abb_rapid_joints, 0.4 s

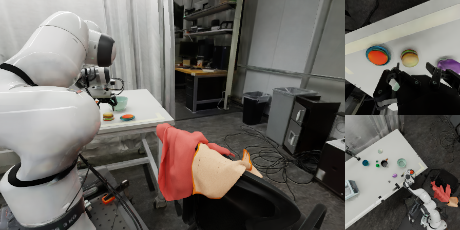R joints 53 54 16 -72 -20 137 20, 725 -359 63, 20 -12 -97, 58 82 2, 88. Camera -387 -27 456, 73 -58 -36, -62 -78 0
MoveAbsJ [52.8,54.1,15.7,-72.0,-20.2,136.9,19.8], vmax, fine, tool0;
g_MoveTo 88.2;

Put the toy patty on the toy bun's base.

MoveAbsJ [53.2,54.6,15.4,-70.6,-20.2,135.3,21.2], vmax, fine, tool0;
g_MoveTo 88.6;
